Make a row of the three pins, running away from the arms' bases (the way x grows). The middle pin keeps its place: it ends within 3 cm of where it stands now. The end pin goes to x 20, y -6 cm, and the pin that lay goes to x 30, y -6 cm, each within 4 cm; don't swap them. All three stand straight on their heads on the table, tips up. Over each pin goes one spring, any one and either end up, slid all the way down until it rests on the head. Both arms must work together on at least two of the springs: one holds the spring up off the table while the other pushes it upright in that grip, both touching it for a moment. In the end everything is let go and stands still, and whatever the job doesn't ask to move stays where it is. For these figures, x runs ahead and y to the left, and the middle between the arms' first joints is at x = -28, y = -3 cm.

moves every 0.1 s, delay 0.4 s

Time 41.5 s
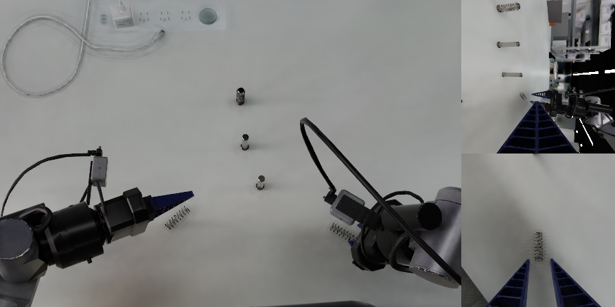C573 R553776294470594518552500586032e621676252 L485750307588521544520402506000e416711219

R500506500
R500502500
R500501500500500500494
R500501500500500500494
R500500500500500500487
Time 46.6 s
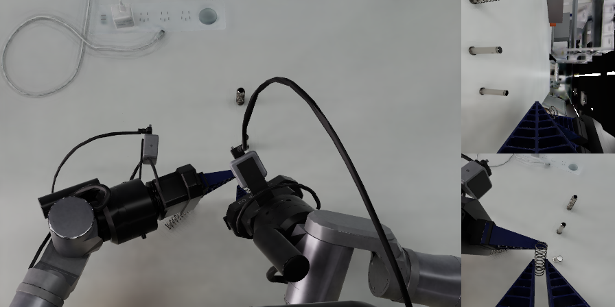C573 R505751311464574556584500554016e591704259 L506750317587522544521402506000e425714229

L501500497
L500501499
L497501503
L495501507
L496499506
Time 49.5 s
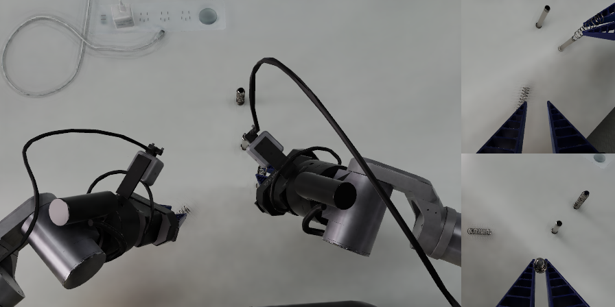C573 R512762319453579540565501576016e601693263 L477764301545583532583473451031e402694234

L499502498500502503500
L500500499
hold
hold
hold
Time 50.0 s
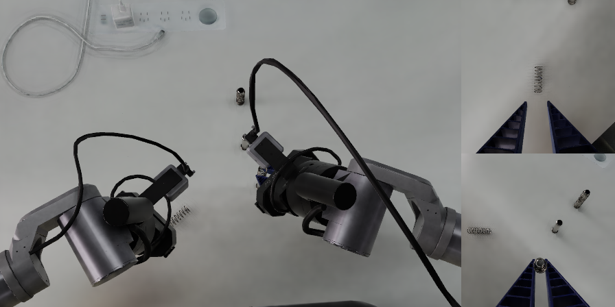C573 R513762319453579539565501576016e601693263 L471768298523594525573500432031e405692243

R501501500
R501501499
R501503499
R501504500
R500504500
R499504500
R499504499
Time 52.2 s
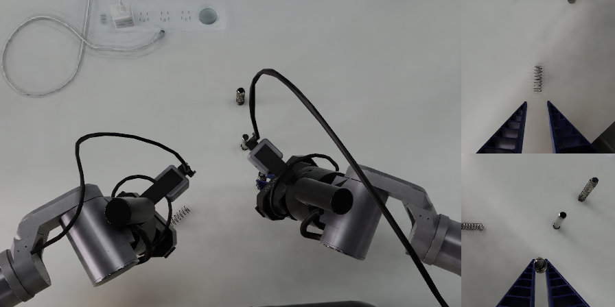C573 R513770319454579540565500576016e599696261 L471768298523594525573500432031e405692243

R500506499
R499506500
R499506500
R499505499
R499505499
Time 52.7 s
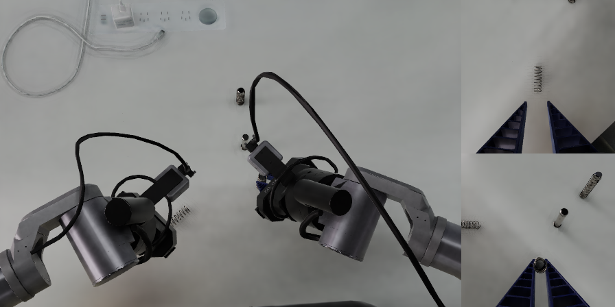C573 R513773319454579540565500576016e599697261 L471768298523594525573500432031e405692243

R499505500
R499505500
R499505499
R499503499
hold
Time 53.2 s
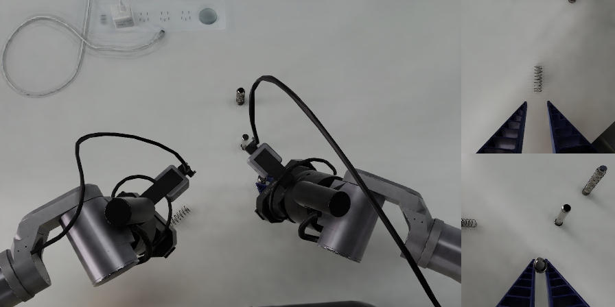C573 R513776319454579539565500576016e598698260 L471768298523594525573500432031e405692243

hold
hold
hold
hold
hold
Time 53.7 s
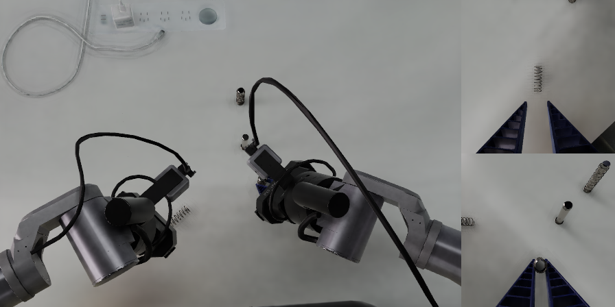C573 R513777319454579539565500576016e597699260 L471768298523594525573500432031e406692243

R500500500500500500517 L504507503500501500500
R500500500500500500517 L508514506
R500500500500500500511 L509520508500502500500
L509522509
R502492498 L506521507500501500500
R504484496 L503518504
R507476496500501504500 L499514502
R507473495500502509500 L499512500
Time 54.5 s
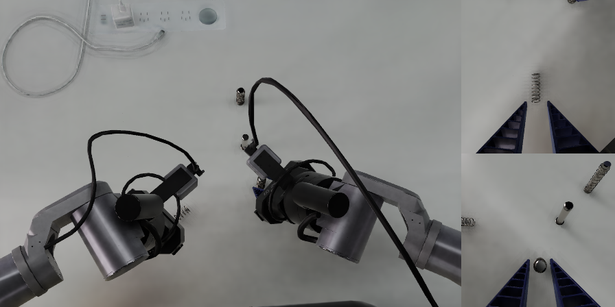C573 R513777319453579539565500576031e599698260 L475775300524594524571500430031e410695245

R506476495499506519500 L499507499
R504480495498509527500 L499503499
R507485496496510532494
R494489490494505531494
R509498499495506520494
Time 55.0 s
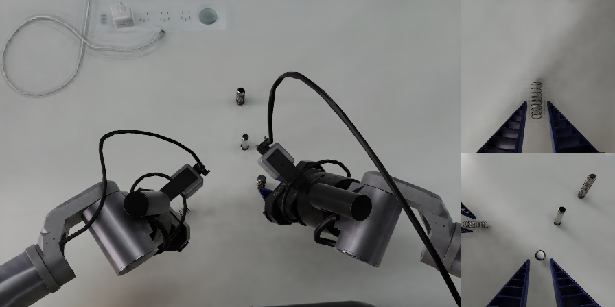C573 R515768316446574540566508575031e605694258 L476781302524594524571500430031e413698246

R512499504494507517487
R513498502493504514487e493474528
R507495494489501521490e490495515
R505489495481503527492
R506490493475502527493
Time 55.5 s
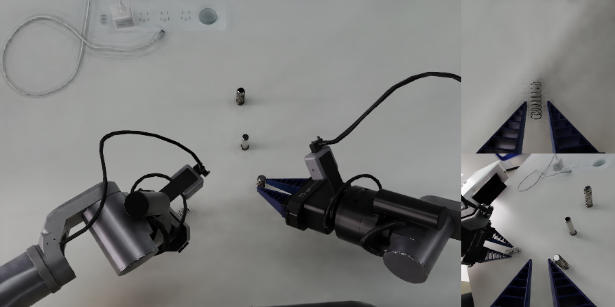C573 R514760314421543543561549562022e613684258 L476782302524594524571500430031e413698246

R505488496472501522495
R505489495469500517500e498500502
R504488497473500511500e504496498
R505489500478501507500
R502493500488500503504
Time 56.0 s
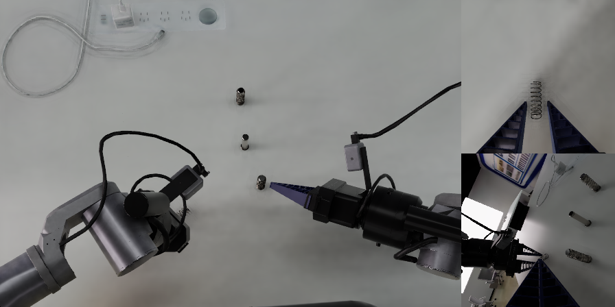C573 R517754312410521537534588533000e607679268 L476782302524594524571500429031e413698245

hold
hold
hold
hold
hold
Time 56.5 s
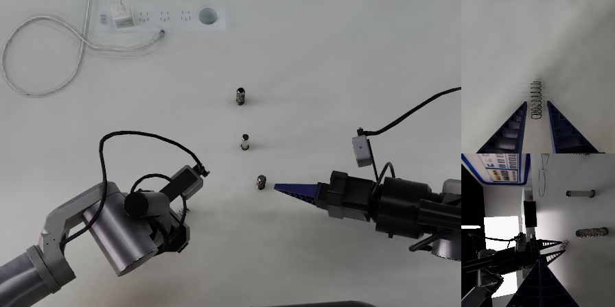C573 R518750310407521529521598497000e607677269 L476782302524594524571500429031e413698245

hold
L500502500
L500503500
L501504499
L501504499
L501504499
L500500500
L500500500
L500499500
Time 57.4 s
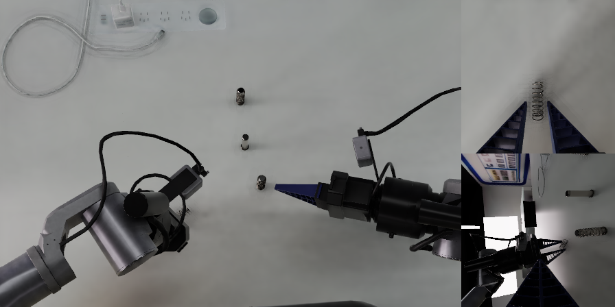C573 R518750310407521529521598497000e607677269 L476783302524594524571500430031e413698245

hold
hold
hold
L501500500501500500494
L501500500501500500494
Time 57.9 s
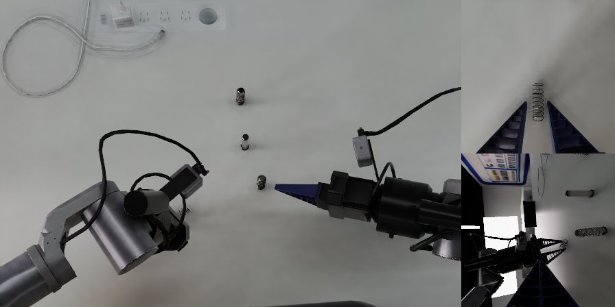C573 R518750310407521529521598497000e607677269 L476783302524594524571500430032e413698245

L501500498500500499487
L500500499500500500487
L499500500500500500488
L501500500500500500491
L501500500500500500494
L500500501500500500495
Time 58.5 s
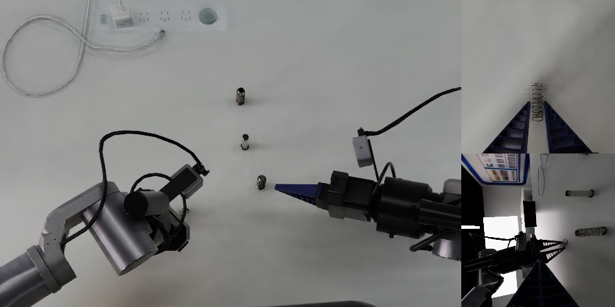C573 R518750310407521529521598497000e607677269 L476782302524594525571500430019e413698245

L499500500500500500504
hold
hold
hold
hold
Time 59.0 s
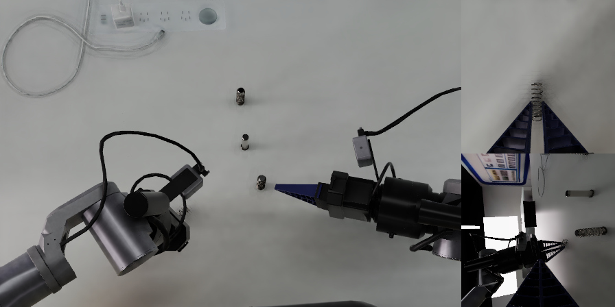C573 R518750310407521529521598497000e607677269 L476782302524594525571500430016e413698245

R500500501500500500508 L501491500500500500508
L501483500
L510472507504496498500
Re505506492 L518466510506493496500
R497506510e497513495 L532462514510490493500
R496510523 L541460519513486492500
R489512525 L547462518513485490500
R487512526 L546463518514485489500
R486508519 L538470514511488490500e530522495
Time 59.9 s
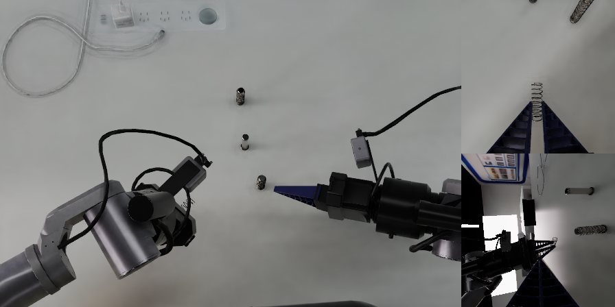C573 R518751310407521528521598496000e607679268 L480771305525591532577502436016e413698246

R487505512 L531477510508491492500e527518495
R492503504e496507498 L515489506504494495500
R497502501e501505496 L505497500
hold
hold
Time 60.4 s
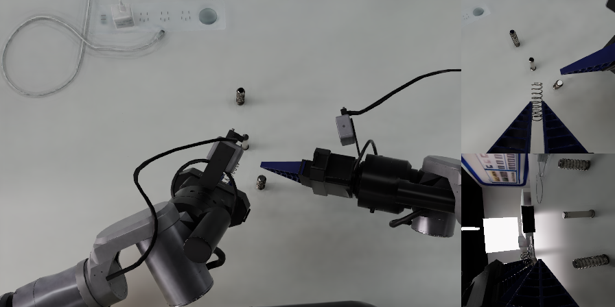C573 R512755322407521529521598497000e597685272 L501753316527576559590502457016e425706246

hold
hold
hold
hold
hold
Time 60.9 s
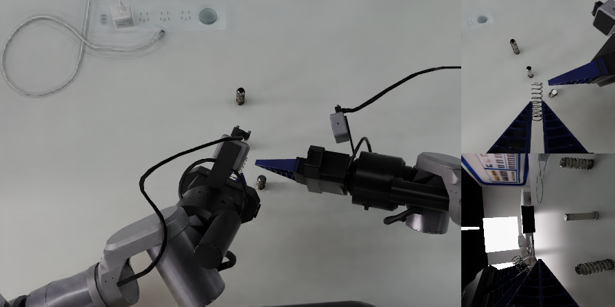C573 R510756322407521529521598497000e596687271 L503751316527574562592500460016e428708246

R491500502
R482500505
R476496505
R478495505
R485491501
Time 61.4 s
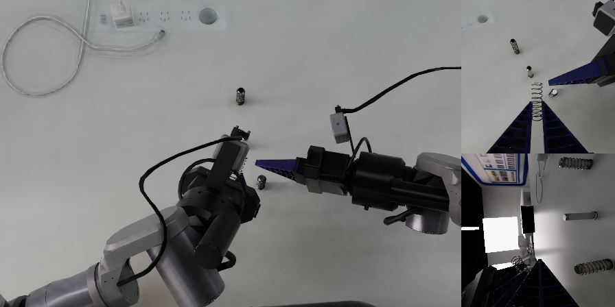C573 R510756322407521529521598497000e596687271 L503751316527574562592500460016e428708246

R491487497
R497486497
R496485496
R494484494
R492484492
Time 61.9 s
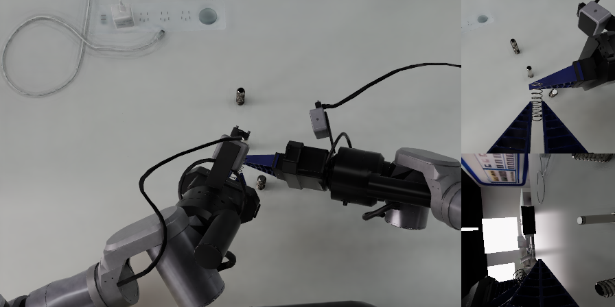C573 R502754324407522529521598496000e593687273 L503751316527574562592500460016e428708246

R491487491
R491489490
R491491490 L501500500500500500508
R492493491
R494495494
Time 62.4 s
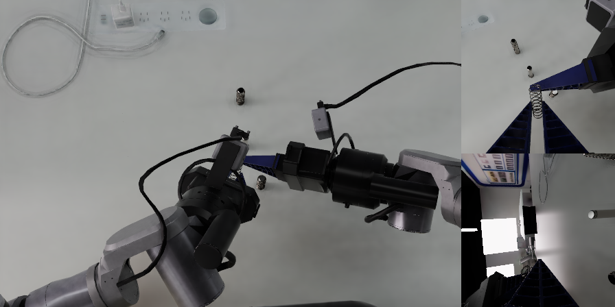C573 R502750322407523530523597496000e598683273 L503751316527574562592500460017e428708246

R497497498
R500498503
R502498507
R501500505
hold
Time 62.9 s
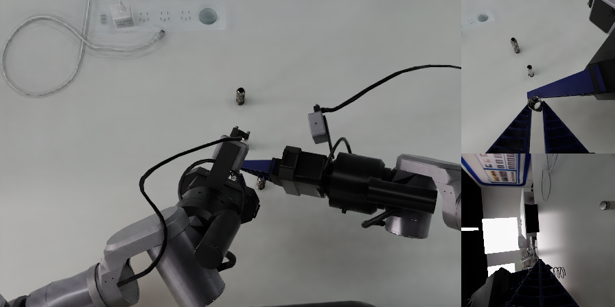C573 R500747319407522530522598496000e600682272 L503751316527574562592500460017e428708246

R498500498
R498500498
R498500498
hold
hold
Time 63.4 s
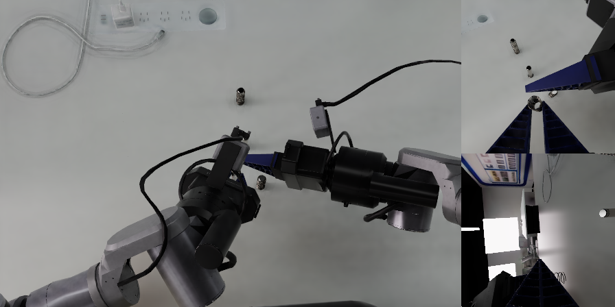C573 R501747322407521530521598497000e599682273 L503751316527574562592500460017e428708246

hold
R498500496
R497500493
R498500493
R498499494
R497499495
R498499497
R500499500
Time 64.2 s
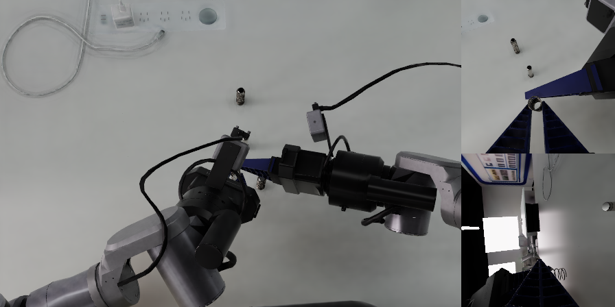C573 R500747320407521529521598497000e599682273 L503751316527574562592500460017e428708246

R501499503
R503499507
R505500510
R504501507
R501501502
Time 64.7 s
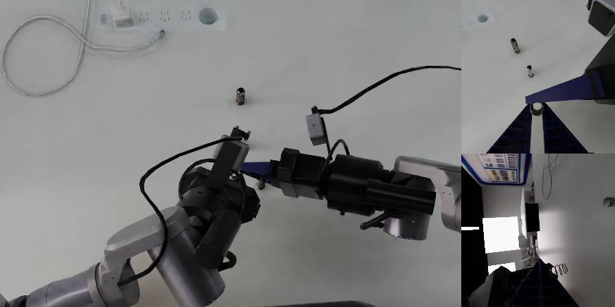C573 R499747319407521529521598497000e600682272 L503751316527574562592500460016e428708246

hold
hold
R507500498500500500504 L500501500500500500504
R514500495
R527501492 L504505514499505501500
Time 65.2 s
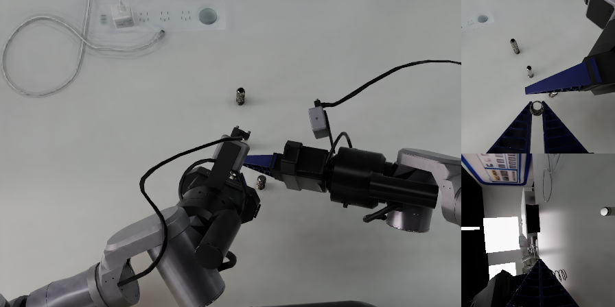C573 R500747321407521529521598497000e600681273 L503751316527574562592500460016e429708247

R533501489 L508509528497509502500
R541501486500501500514 L507512545497512503500
R545501483500501500514 L510515550497514503500
R552501482500500499529 L506515542498510502500
R554501481500500499520 L504515530498507501500
R554501483500501499518 L501515515499504501500
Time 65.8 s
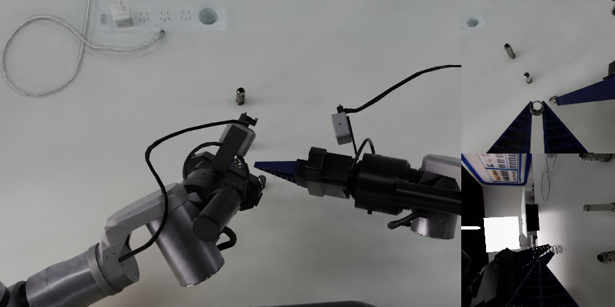C573 R512746318407520529520598497002e605679270 L506754323532576556587500451016e430705251

R551502483500501500509 L499511506
R543501487500501500505 L500507499
R536503489 L500504498
R519501495 L500502499
R507502499e504501494 L500502499
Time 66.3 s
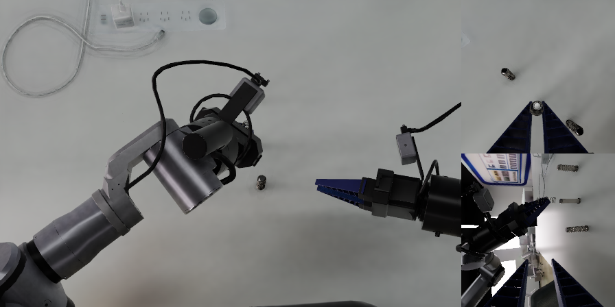C573 R540746309406520529520598498039e615674261 L509761339538578549579500439016e435698261

Re502502495
R503499502
R503499502
R502500501
hold
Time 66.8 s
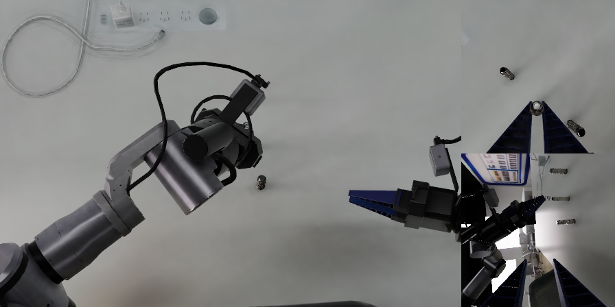C573 R548747306406520529520598497040e618674258 L509761339538579549579500438016e436699261

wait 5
L499501499
L499502499
L499503500
L499503501
L499504500
L499504500
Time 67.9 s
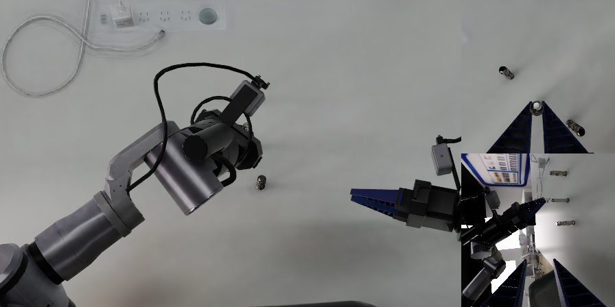C573 R549747306407520530521598497040e619674257 L509762338538579549579500438016e436699261

L499504501
L500504501
L500506500
L499507500
L499507500
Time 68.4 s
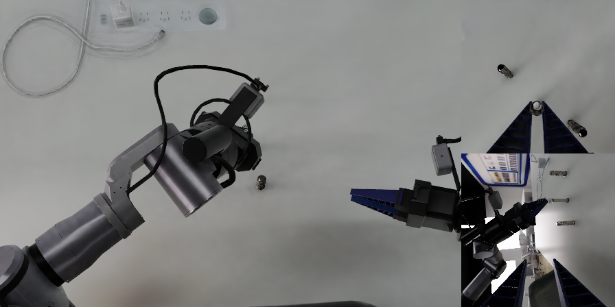C573 R549747306407520530521598497040e619674257 L508764338538579549579500438016e436700261

L500506501
L500507500
L499507500
L499507500
L499507501
